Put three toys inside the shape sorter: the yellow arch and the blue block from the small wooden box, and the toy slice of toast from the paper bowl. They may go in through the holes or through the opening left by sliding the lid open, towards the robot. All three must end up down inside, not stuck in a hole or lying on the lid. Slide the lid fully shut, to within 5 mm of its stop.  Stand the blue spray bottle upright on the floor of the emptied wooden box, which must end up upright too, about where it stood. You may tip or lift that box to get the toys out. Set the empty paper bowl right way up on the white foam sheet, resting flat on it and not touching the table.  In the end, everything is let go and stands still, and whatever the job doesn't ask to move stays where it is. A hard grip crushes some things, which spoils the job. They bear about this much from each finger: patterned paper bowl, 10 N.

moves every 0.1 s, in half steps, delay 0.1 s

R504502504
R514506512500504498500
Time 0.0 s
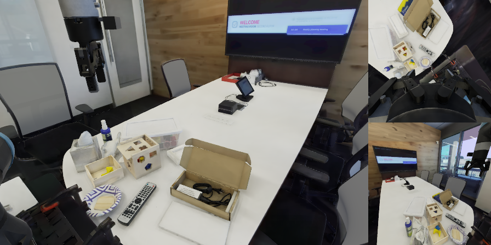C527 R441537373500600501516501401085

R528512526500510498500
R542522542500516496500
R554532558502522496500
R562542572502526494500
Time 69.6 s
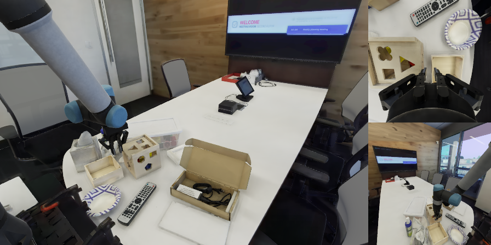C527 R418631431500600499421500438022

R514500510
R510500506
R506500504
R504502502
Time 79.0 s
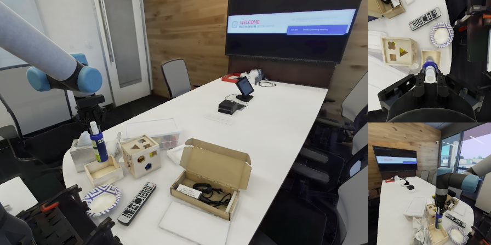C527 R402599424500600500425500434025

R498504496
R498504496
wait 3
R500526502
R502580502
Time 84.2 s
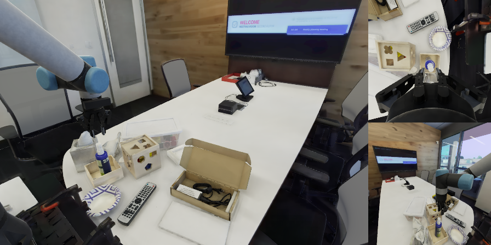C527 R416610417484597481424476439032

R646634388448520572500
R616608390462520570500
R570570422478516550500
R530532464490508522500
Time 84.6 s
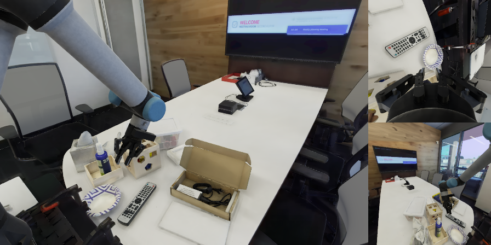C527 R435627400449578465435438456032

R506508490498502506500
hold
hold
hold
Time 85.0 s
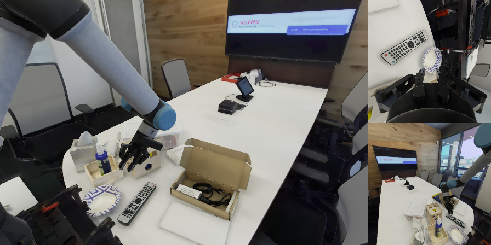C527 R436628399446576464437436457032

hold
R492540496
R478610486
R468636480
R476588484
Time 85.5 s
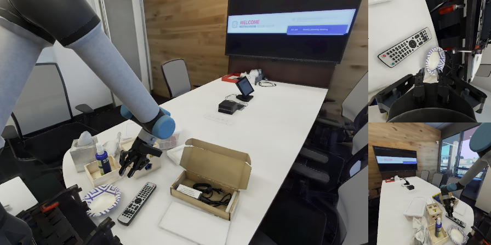C527 R433644397447577465436436457032

R490526494
hold
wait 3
R490508494
R482516490
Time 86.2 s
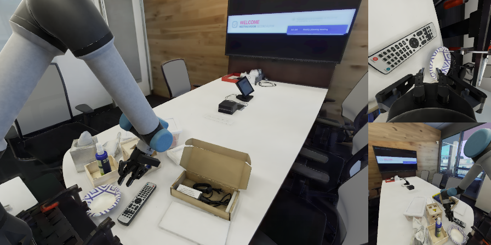C527 R431647396446577464436436457032

R476520486
R476520486
R484514490
R486516492
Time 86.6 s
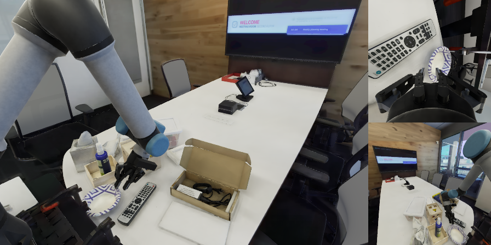C527 R428650394446577464436436457032

R484520490
R480526488
R480528486
R482526488
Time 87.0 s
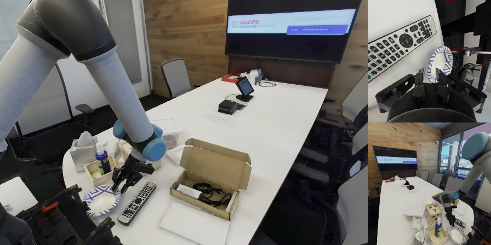C527 R425655392446577464436436457032

R484522490
R488516494
R490514494498500500487
R492514494498500500487
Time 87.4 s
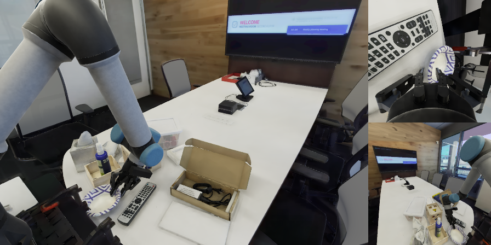C527 R423657391446577464436436458026

R494510496500500500487
R496506498
R496502498500500500492
R498502498498500500492
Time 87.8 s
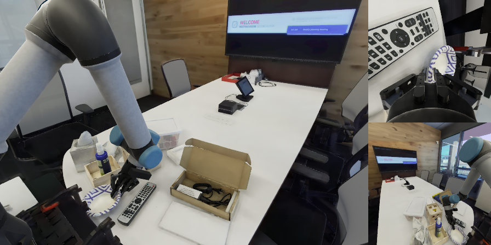C527 R423658391447577464436436457019

R498500498500500500493
hold
hold
hold
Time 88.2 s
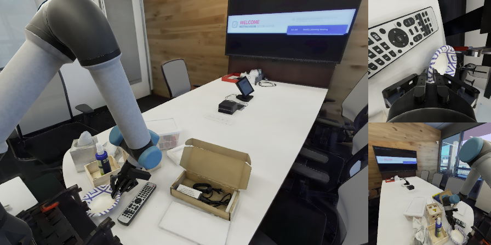C527 R422658390446577464436436457012

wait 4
R502488502
R502476504
R504440506
R506410506
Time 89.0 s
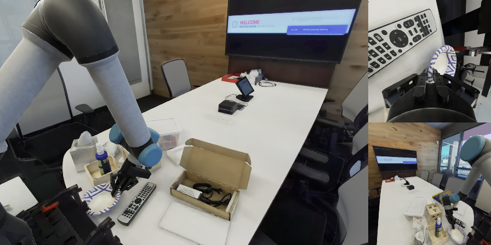C527 R423654391447577464436436457012

R504430504
R500470502
hold
hold
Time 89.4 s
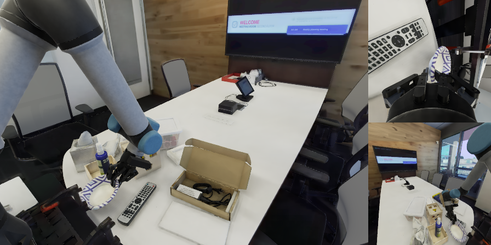C527 R424645392447577465436436457011

hold
hold
hold
R512502500498504500500
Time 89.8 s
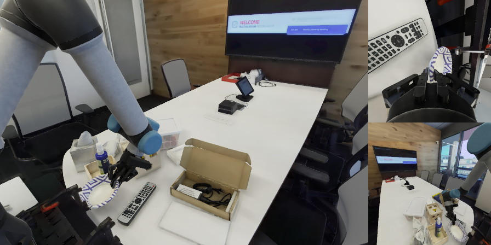C527 R423645392447577465436436458012

R554504504498516500500
R614506506500534500500
R674510499500550500500
R720512477500560500500
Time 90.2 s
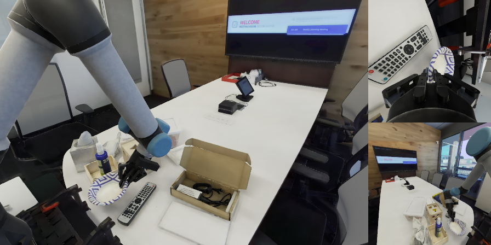C527 R440646393441577474430436470012

R748514445500568500500
R758512409500572500500
R750510377500572500500
R722510359500566500500
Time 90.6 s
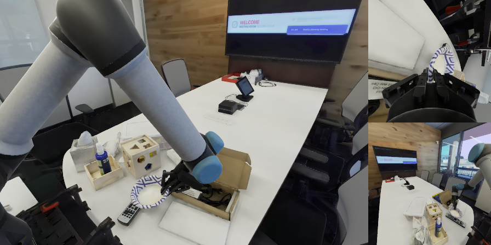C527 R486648379436577502423436503012

R684508355500558500500
R638508374500546500500
R584504414500528500500
R536504460500512500500
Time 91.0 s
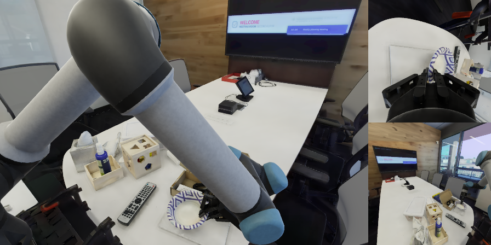C527 R514648356440577521428436526012

R510504488
R502504498
R502504498
R502504498
R502504498
hold
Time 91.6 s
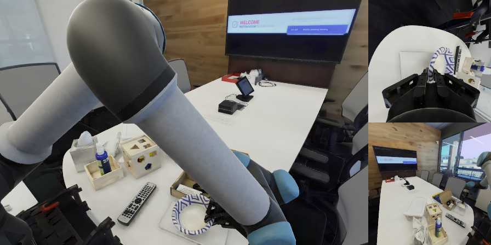C527 R515649355440577522428436527012

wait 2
R502512498500496500500
R504524498500492500500
R506532498500488500500
R506528500500488500500
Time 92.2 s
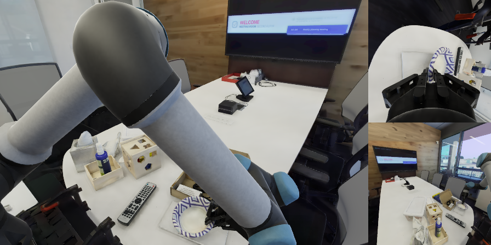C527 R516652354439577520427436524012

R502522500500492500500
R500516502
R498512502
R498508502
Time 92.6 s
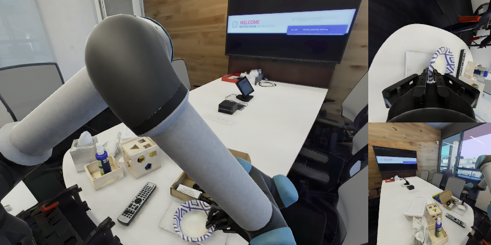C527 R516656354438577518427436522011

R498504502502500500508
R498502502502500500508
R498502502500500500508
hold
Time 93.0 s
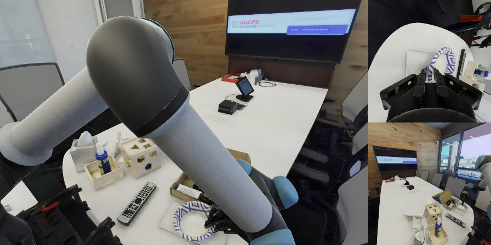C527 R517656354439577518426436522019

R496502502
hold
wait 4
R508488498
R516476494
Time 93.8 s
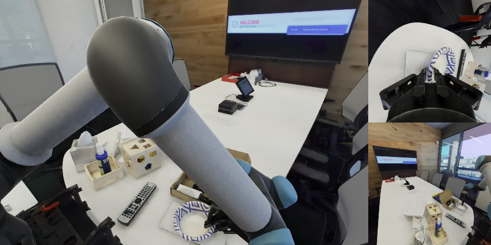C527 R517655354438576518427436522020

R530458492500500500506
R538448488500500500506
R540414488500500498530
R534386488500500498525
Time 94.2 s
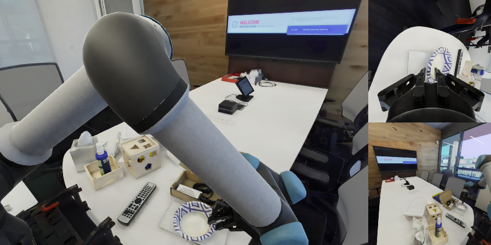C527 R521645353437576518427435522032

R524366494500500498540
R514368496500500498540
R508414496500500498535
R508458496500500498523
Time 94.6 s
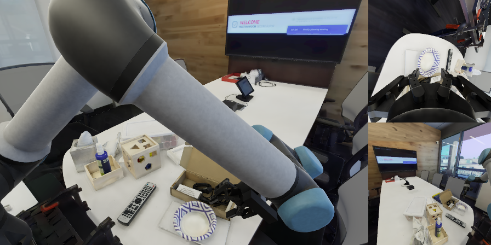C527 R523626352437576518427435521073

R508492498500500498512
R506494498
R506494498
R504494498
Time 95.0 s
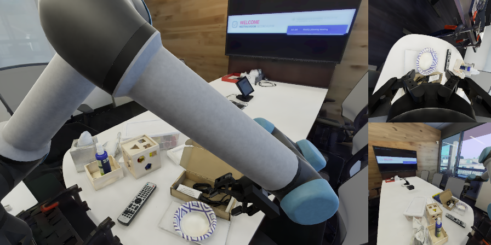C527 R523626352438576518427435521085

R504494498
R502496498
hold
hold
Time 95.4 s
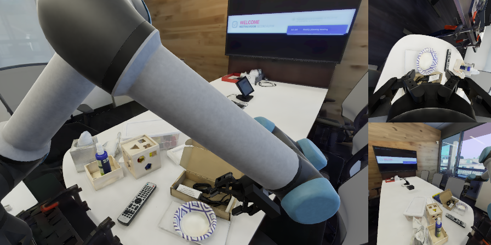C527 R524625352438576518427436521085

hold
hold
hold
hold
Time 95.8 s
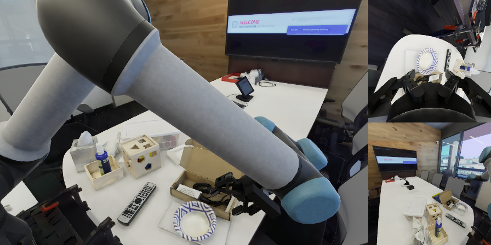C527 R524625352438576518427436521085

hold
hold
hold
hold
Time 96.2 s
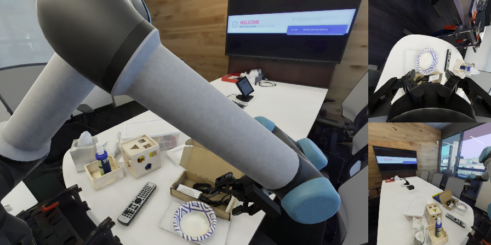C527 R524625352438577518427436521085

hold
hold
hold
hold
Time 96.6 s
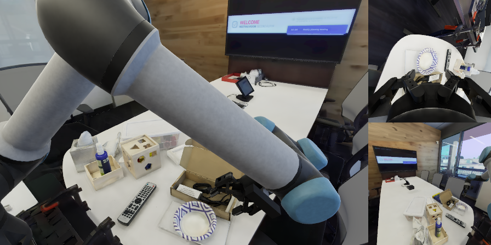C527 R524625352438577518427436521085

done
